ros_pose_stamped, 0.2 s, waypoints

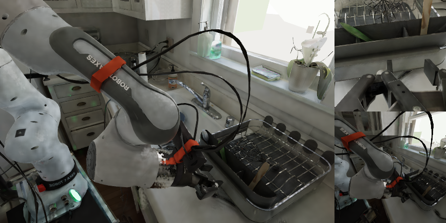R 309 -449 154, 78 -36 -51, -44 -90 -2, 51. Camera -14 -593 589, 58 60 -55, 72 -70 0
pose: {position: {x: 0.3091, y: -0.4486, z: 0.1542}, orientation: {x: 0.847, y: -0.200, z: 0.483, w: 0.100}}
gripper: {position: 0.0512}

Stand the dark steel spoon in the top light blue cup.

pose: {position: {x: 0.3054, y: -0.4221, z: 0.1197}, orientation: {x: 0.844, y: -0.236, z: 0.466, w: 0.122}}
gripper: {position: 0.0508}
